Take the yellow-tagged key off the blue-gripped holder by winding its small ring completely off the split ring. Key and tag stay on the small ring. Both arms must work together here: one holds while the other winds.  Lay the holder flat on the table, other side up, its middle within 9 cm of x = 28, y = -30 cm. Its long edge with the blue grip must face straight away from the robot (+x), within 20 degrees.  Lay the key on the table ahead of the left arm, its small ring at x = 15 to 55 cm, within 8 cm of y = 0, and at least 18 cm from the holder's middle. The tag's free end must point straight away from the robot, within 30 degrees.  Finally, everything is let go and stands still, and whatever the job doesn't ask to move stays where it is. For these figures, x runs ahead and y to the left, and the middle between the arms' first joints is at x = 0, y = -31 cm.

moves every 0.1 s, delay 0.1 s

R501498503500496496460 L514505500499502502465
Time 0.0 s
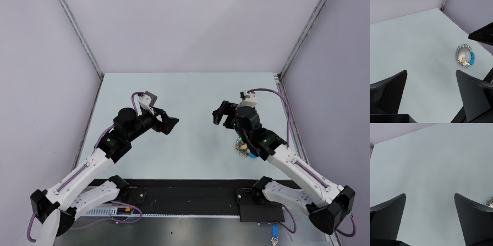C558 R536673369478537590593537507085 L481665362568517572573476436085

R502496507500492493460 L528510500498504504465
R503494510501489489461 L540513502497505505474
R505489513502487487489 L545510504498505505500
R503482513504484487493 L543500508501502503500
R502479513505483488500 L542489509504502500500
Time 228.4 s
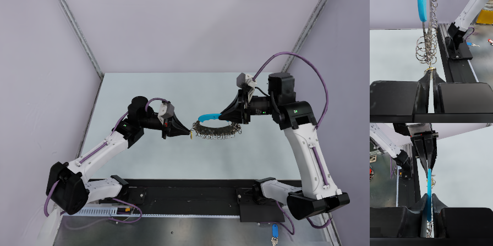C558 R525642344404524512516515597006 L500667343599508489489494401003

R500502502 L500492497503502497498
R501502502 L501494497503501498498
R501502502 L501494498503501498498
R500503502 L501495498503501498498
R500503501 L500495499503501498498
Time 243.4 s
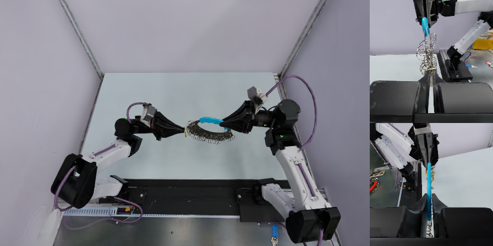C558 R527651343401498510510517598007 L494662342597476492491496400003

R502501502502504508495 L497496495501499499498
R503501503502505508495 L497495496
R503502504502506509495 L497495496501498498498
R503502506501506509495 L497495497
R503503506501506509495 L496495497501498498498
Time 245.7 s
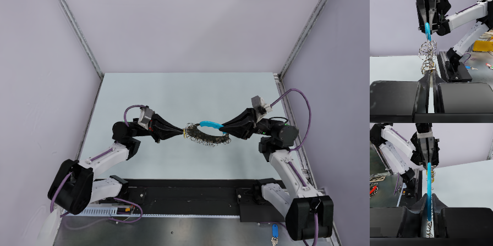C558 R527653340401486509508513599007 L493660340596474494493497400003

R503502512497506503495 L497494498
R503501512497507503495 L496492497501500498498
R503501512497507503495 L496491497
R503502512497507503495 L496490497
R503502513497506503495 L496489497502499497498
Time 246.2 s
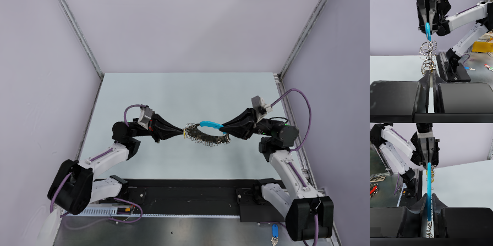C558 R527653340401486509508513599007 L493660340596474494493495400003

R503502513497506503495 L496487496503499497498
R503502513497506503495 L496487496503499497498
R503502511497506503495 L497487496503500497498
R503502511496506503494 L497489497503500497498
R503503511495505502494 L498490497503500498498
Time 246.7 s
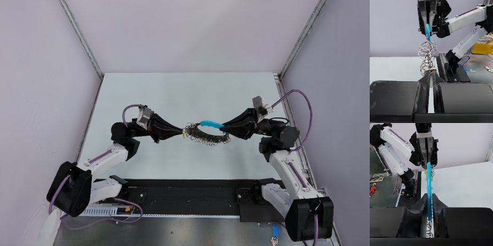C558 R527652340402485510508511599007 L493658340596473495494495400003

R503504512495505502494 L498490497503500498498
R502504512495505502494 L498491497504500498498
R502504511495505502494 L498491498504500498498
R502503510496505502494 L498491497504500498498
R502504511495505502494 L498491497504500498498
R502504512495505502494 L498491497504500498498
R502504512495505502494 L498491498504500498498
R502504512495505502494 L498491498504500498498
R502504511495505502494 L498491497504500498498
R502504511495505502494 L498491497504500498498
R502504512495505502494 L498491498504500498498
R502505512495505502494 L498491498504500498498
R502505512495505502494 L498491497504500498498
R502504511495505502494 L498491498504500498498
R502504511495505502494 L498491497504500498498
R502504512495505502494 L498491497504500498498
R502505512495505502494 L498491497504500498498
R502505512495505502494 L498491498504500498498
R502504511495505502494 L498491498504500498498
R502504511495505502494 L498491497504500498498
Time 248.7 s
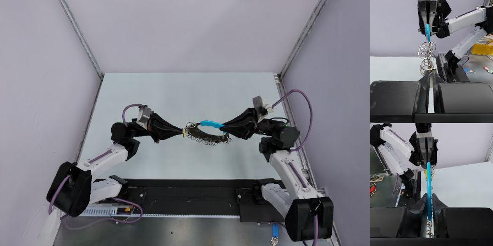C558 R527652340402485510509510599007 L493658340596473495493494400003

R502504512495505502494 L498491497504500498498
R502505512495505502494 L498491497504500498498
R502505512495505502494 L498491498504500498498
R502504511495505502494 L498491497504500498498
R502504512495505502494 L498491498504500498498
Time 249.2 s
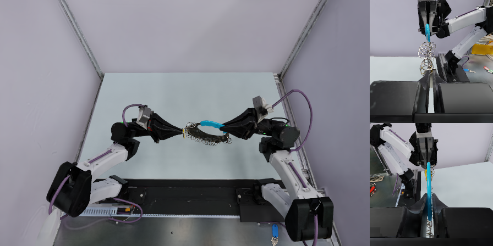C558 R527652340402485510509511599007 L493658340596473495493494400003

R502504512495505502494 L498491498504500498498
R502505512495505502494 L498491498504500498498
R502504511495505502494 L498491497504500498498
R502504511495505502494 L498491497504500498498
R502504512495505502494 L498491498504500498498
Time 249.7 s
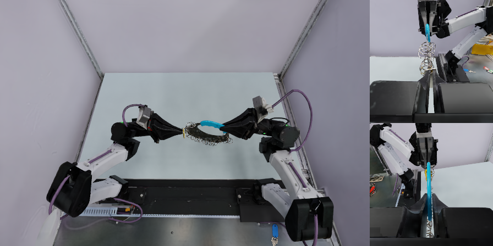C558 R527652340402485510509510599007 L493658340596473495493494400003

R502505512495505502494 L498491498504500498498
R502505512495505502494 L498491498504500498498
R502504511495505502494 L498491497504500498498
R502504511495505502494 L498491497504500498498
R502504512495505502494 L498491498504500498498
R502505512495505502494 L498491498504500498498
R502505512495505502494 L498491498504500498498
R502504511495505502494 L498491497504500498498
R502504512495505502494 L498491497504500498498
R502504512495505502494 L498491497504500498498
R502505512495505502494 L498491497504500498498
R502504511495505502494 L498491498504500498498
R502504511495505502494 L498491497504500498498
R502504511495505502494 L498491498504500498498
R502505512495505502494 L498491497504500498498
R502505512495505502494 L498491497504500498498
R502505512495505502494 L498491497504500498498
R502504512495505502494 L498491498504500498498
R502504512495505502494 L498491498504500498498
R502504512495505502494 L498491498504500498498
R502504511495505502494 L498491497504500498498
R502504511495505502494 L498491498504500498498
R502504511495505502494 L498491497504500498498
R502505512495505502494 L498491497504500498498
R502505512495505502494 L498491497504500498498
R502505512495505502494 L498491498504500498505
R502504512495505502494 L498491498504500498500
R502504511495505502494 L498490498504500498500
R502504511495505502494 L498490498504500498500
R502504511495505502494 L498490498504500498500
R502505512495505502494 L498490498504500498500
R502505512495505502494 L498490498504500498500
R502505512495505502494 L498490498504500498500
R502504511495505502494 L498490498504500498500
R502504511495505502494 L498490498504500498500
R502504512495505502494 L498490498504500498500
R502505512495505502494 L498490498505500498500
R502505512495505502494 L498490498505500498500
R502504511495505502494 L498490498505500498500
R502504511495505502494 L498490498504500498500
R502504512495505502494 L498490498505500498500
R502505512494505502494 L498490498505500498500
R502505512495505502494 L498490498505500498500
R502504511495505502494 L498490498505500498500
R502505512495505502494 L498490498504500498500
R502505512495505502494 L498490498504500498500
R502505512495505502494 L498489498505500498500
R502504511495505502494 L497487498505500498500
R502504511495505502494 L497486498505500498500
R502504511495505502494 L497485498505500498500
R502505512495505502494 L497483498505500498500
R502505512495505502494 L496482498505500498500
R502505512495505502494 L496481498505500498500
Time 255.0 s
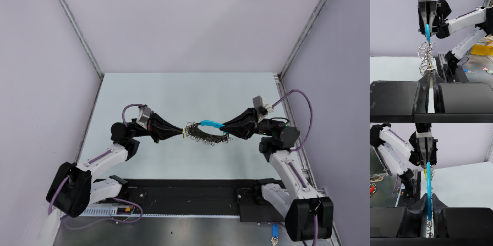C558 R528652340402485510509511599007 L492658340596472496494493400003

R502505512495505502494 L496480498505500498500
R502504511495505502494 L496478498506500498500
R502504511495505502494 L496477498506500498500
R502504511495505502494 L496478498507500497500
R502505512495505502494 L496478498507500497500
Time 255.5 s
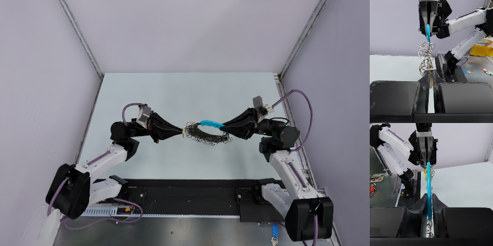C558 R528652340402485510509510599007 L492658340596473497494491401003

R502505512494505502494 L496479498508500497500
R502505512494505502494 L496479498508500497500
R502505511495505502494 L496479498508500497500
R502505512495505502494 L496479498508500497500
R502505512495505502494 L496479497508500497500
R502505512494505502494 L496479498508500497500
R502505511495505502494 L496479498508500497500
R502505511495505502494 L496479498508500497500
R502505512494505502494 L496479498508500497500
R502505512494505502494 L496479498508500497500
R502505512494505502494 L496479498508500497500
R502505512495505502494 L500500500500500500500
R502505512494505502494
R502505512494505502494
R502505511495505502494
R502501511494505498494 L501500500501500501500
R501497510494505494494 L501501500502499501500
R501493510493505491494 L502501499504499502500
R500490508494504488494 L503501498506499502500
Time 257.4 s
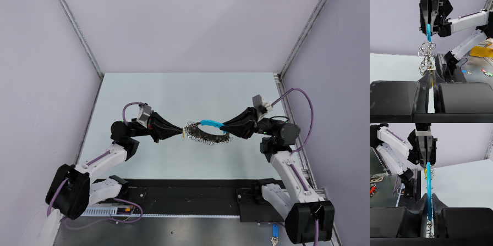C558 R528652340402487512510512599007 L492658340596473498495489401003

R499492508494504487494 L503503498506500503500
R499494508494505487494 L503507500504500505500
R498496506495506486494 L504509500503500506500
R498496504497505485494 L505511500503501507500
R498496503498506484494 L506512500502501507500
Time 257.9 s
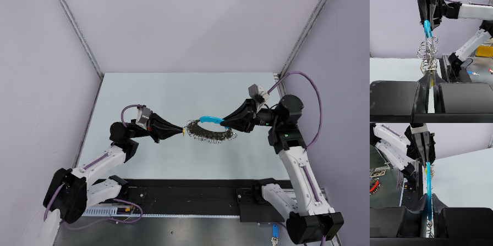C558 R527645341401502510511517598007 L493656340596472500499497400003

R498497502499506483494 L507514500501502507500
R498497500500505482494 L508516500500501508500
R497497498501504482494 L509515499501502509500
R497495497501502483494 L509514498501501510500
R497494497502501483494 L508513499501501510500
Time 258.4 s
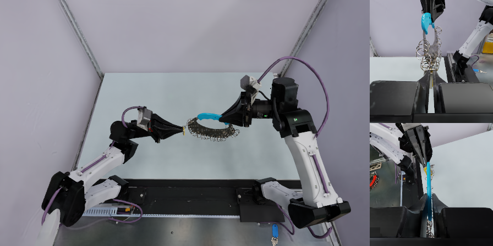C558 R525641342403520514517519597007 L493657341597474502503501400003

R496493497501500483494 L509513498501500510500
R496493496501500483494 L508513498501500510500
R498497495502500488494 L508513498500501509500
R498497494502499489494 L508512498500502508500
R497496494502499490494 L508511498500502508500
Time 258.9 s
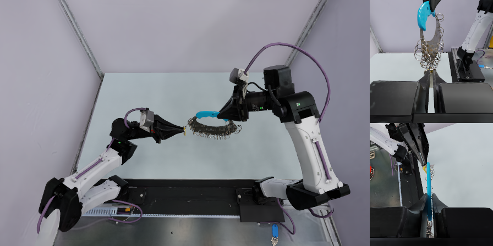C558 R523638343408535514521518596007 L494658341598479505506505400003

R496492496503499490494 L507509498500502507500
R495492495503498490494 L507508498501501507500
R495492494502498490494 L507509497501501507500
R495492493502498490494 L507509497500501508500
R496494493502498493494 L506509497500502507500
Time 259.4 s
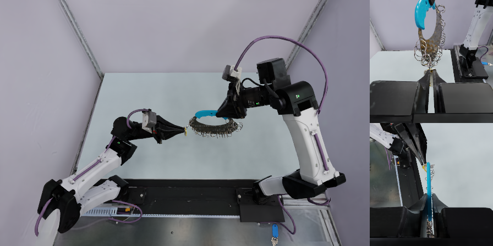C558 R522637344413547514524517596007 L495659341598483507509508401003

R498496492503497496494 L506510497499503506500
R499497492503497498494 L506510496498504505500
R499496492503497499494 L506508496498504505500
R499496493503497499494 L505507497498503505500
R498495493504497500494 L504507498498503504500
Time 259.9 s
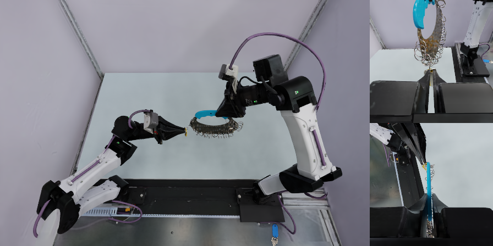C558 R521637344415552514526517595007 L495659341599486507509509401003

R497495494503497500494 L503506498498502503500
R497496495502497501494 L502506499498502502500
R498495496502498502494 L501504499
R498496497501498502494 L500502499
R498496498 L500502499
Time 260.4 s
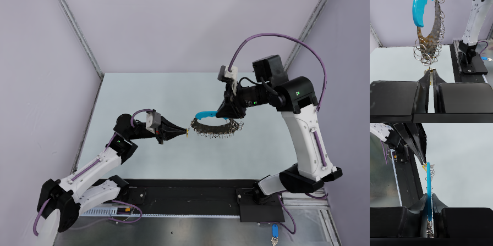C558 R522636343416553514525514596007 L496660341599489506506508401003

R498496498 L500502500
R498496498 L500502500
R498496498 L499502500
R498496498
R498497498
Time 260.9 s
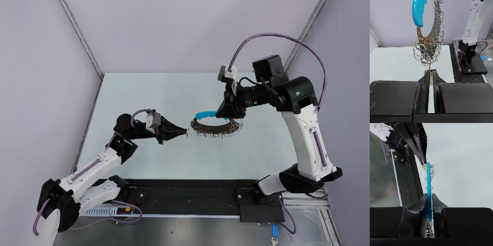C558 R521636343416553514524514596007 L496660340599489505506508401003

R498497499
R498497499 L500502499
R499497499
R499498500
R499498500
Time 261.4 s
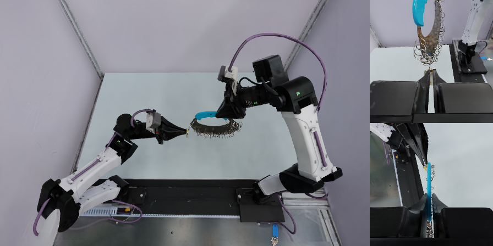C558 R521636342416552513524514596007 L496660340599489505506508401003

hold
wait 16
L500501500499500500514
L500501500499500500508
L500500500500500500505
R503508496495500498495 L501488504505498497500
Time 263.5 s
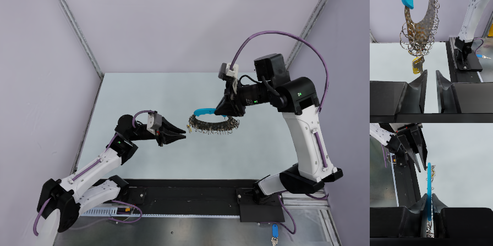C558 R520633344414549515523510597007 L496664339600491503504504400014

R504514495492501496495 L501483505507497496500
R503515495492500496495 L501483505507497496500
R503515495492500496495 L500483505507497496500
R503514495492500496495 L498486505506498496500
R502512497493500497495 L495490504506498497500
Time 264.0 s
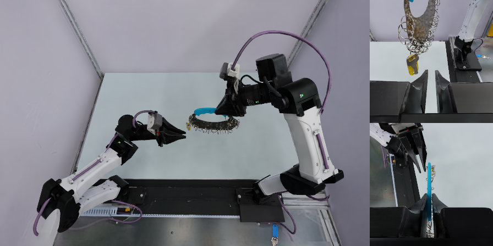C558 R521633343414549516523509597007 L496664339600492504504503400011

R501508499496500498495 L495494502504499498500
R500506501 L494499500
R499503501 L492502500
L492503499
R499498501 L494504498
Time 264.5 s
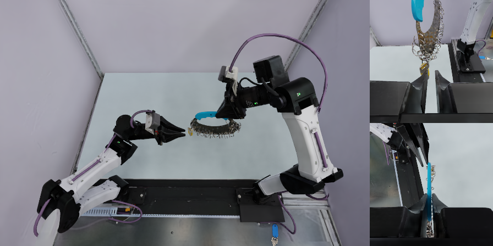C558 R521636342415552513523514596007 L495661340599489505505507400011

R499498501 L496507498
R499498501 L497508498
R499498501 L497508498
R499498501 L497509498
R499498501 L497508499
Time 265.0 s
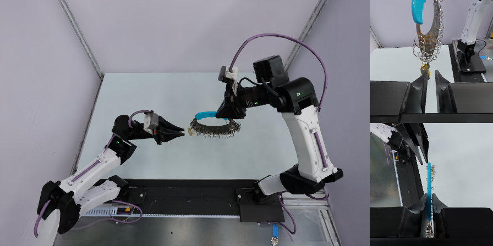C558 R521636342415552513523514596007 L495661340599488504505509401011

R499498501 L498507499
R499498501 L499503499
R499498501
R499498501
R499498501
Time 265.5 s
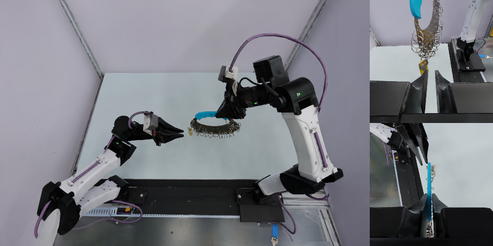C558 R521636342415552513523514596007 L494662339599489504505508400011

hold
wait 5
R502499502495505503495 L501501505498496498500
R504500505490511507495 L502501511496493496500
R505501507485516510495 L505500515494490494500
R506503507481519512495 L507496518495488493500
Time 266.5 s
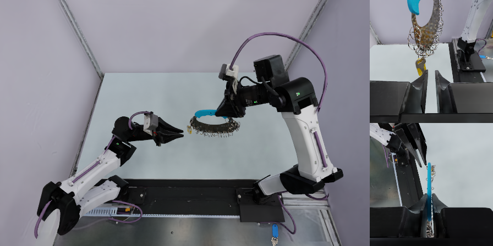C558 R521636344415550516528517595007 L494664340599488507508505400011

R505499505481519513495 L508495520495487492500
R504497505481519514495 L509494519495487491500
R504497506480520515495 L509495520495486491500
R504498507479520515495 L509493520496486490500
R504498508479520515495 L509492520496486490500
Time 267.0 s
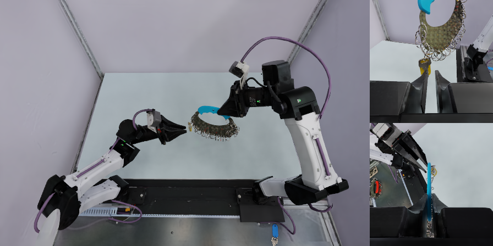C558 R524638347414544527545539580007 L497665346596484521521496402011

R504497508480520515495 L508492520496485490500
R504498508480520515495 L507491520496485490500
R505499508480521515495 L507491520497485490500
R506499510480521515495 L507491520497485490500
R507500512480522514495 L507491520496485490500
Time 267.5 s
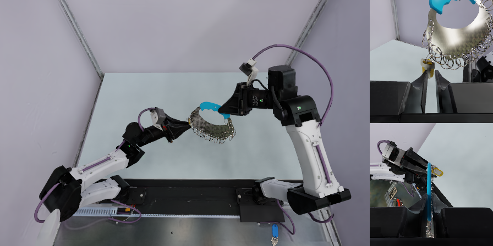C558 R525638350415538536552562558007 L500666352591480536534487407011

R508502514479523513495 L507491519496485489500
R508503515479524513495 L506490519497485489500
R509503515479524513495 L506489519497485489500
R509503515480525513495 L506487518497485488500
R510503516480525513495 L506484518497485488500
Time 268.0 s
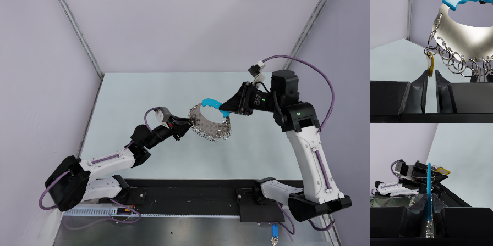C558 R527639353419536547552580530007 L504668357583478551547478414011

R510503516480525513495 L506482518498485487500
R511504516480525513495 L506479519498485487500
R511504517480526513495 L507475519499486486500
R512505517480526513495 L507472518500486485500
R512504517480526513495 L508472518500486485500
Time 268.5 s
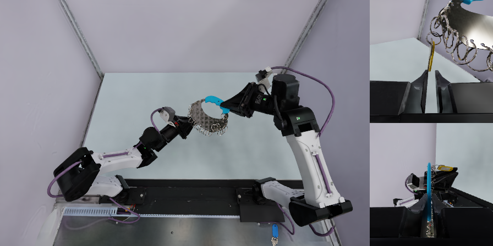C558 R529640356427537557545589499007 L507671363573479565558469425011

R512505516480526513495 L508474517499486486500
R512505516480526513495 L508474517499486486500
R511507515480525513495 L507475516499486486500
R511508514479525513495 L507476516498486486500
R509508509484519510495 L505478512500489488500
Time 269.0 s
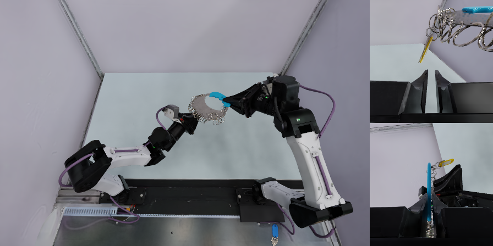C558 R532640361437541566529591471007 L510670368560477577566461436011

R509510508484518509495 L505478511500490488500
R509510507485517508495 L504479509500491489500
R509510507484517508495 L506480509500492489500
R508510507484517508495 L507481508500492489500
R508509507485517508495 L508481508500492489500
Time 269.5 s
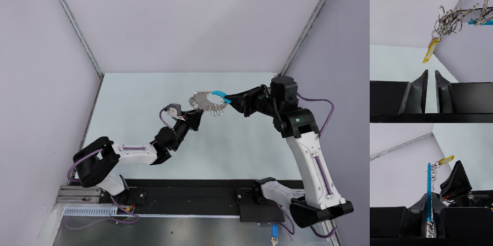C558 R534641363444545569513588454007 L511670372549476584571454446011

R508508508485517507495 L508482508499492490500
R508505507488515506495 L507482506500494491500
R507503505492512504495 L505482504501496492500
R507501503495509503495 L504485502502498494500
R505499501498506502495 L505486500502499494500
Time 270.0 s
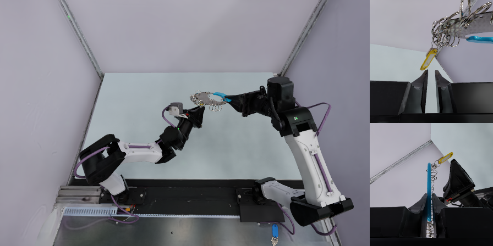C558 R535643365449551569502581442007 L513669375541476588572449453011

R505499501498505501495 L505485499502500494500
R505499501499505501495 L505484499503501494500
R504499500499504500495 L505485499503501495500
R503498500 L503490499502501497500
R502497499 L502496499
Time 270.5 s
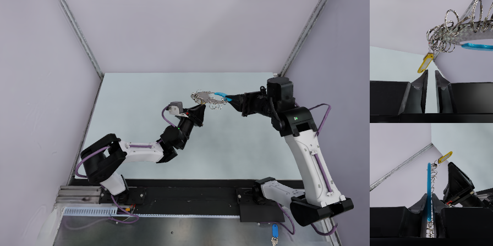C558 R536644365452552570498580440007 L513666375539473588570447453011

R501497499
R500498499
hold
hold
hold
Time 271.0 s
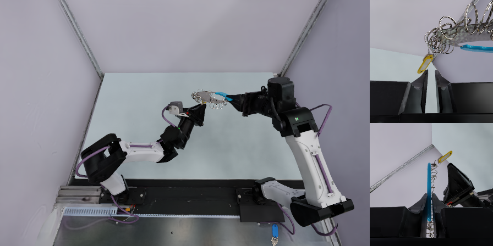C558 R536643365453552571498580440007 L514665375539472588570446452011

hold
hold
hold
hold
hold
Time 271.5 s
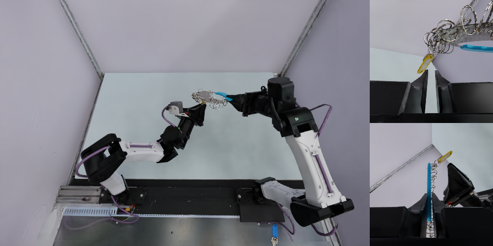C558 R536643365453552571498580440007 L514665375539472588570446452011

hold
hold
hold
hold
hold
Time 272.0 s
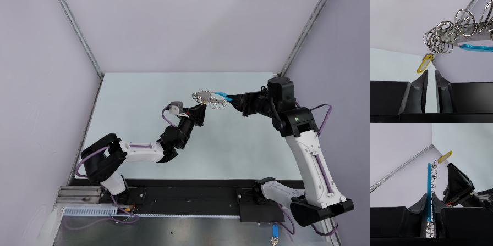C558 R536643365453552571498580440007 L514665375539472588569446452011

hold
hold
hold
hold
hold
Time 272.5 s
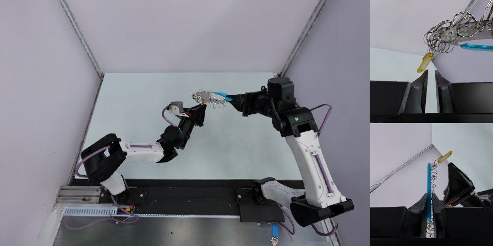C558 R536643365453552571498580440007 L514665375539473588570447452011

hold
hold
hold
hold
hold
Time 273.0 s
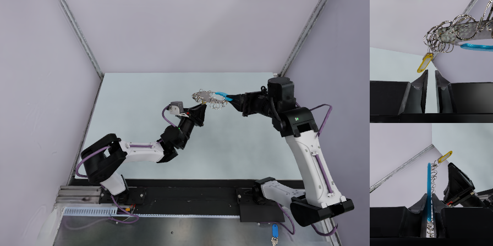C558 R536643365453552571498580440007 L514665375539473588570447452011

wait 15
R500502499501501503495 L499499500501499501500
R501505498503501506495 L499498501
R501508498504502508495 L498497502502498502500
R501508497504502510495 L497496503502498503500
R500503499504502511495 L497495503503498504500
R499501501505502512495 L497494503503498504500
